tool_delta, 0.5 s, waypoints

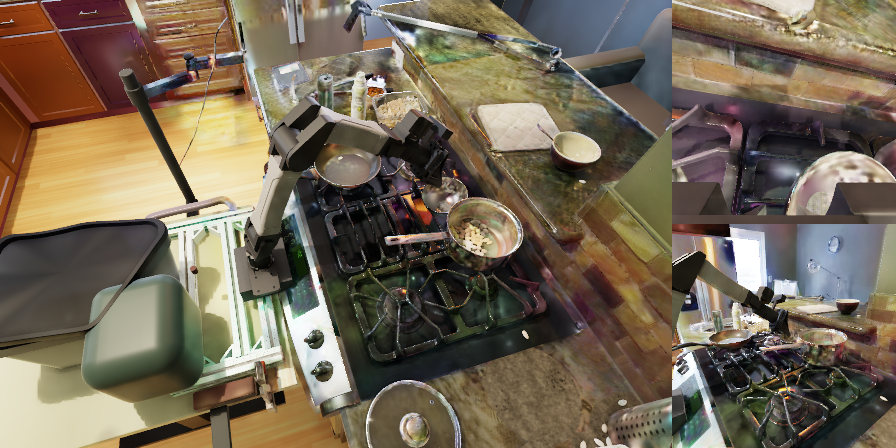R 284 769 696, 82 57 7, 26 -27 -93, 26. Camera 865, 0 81 58, 100 0 0

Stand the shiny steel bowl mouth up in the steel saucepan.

R500503502498501502501
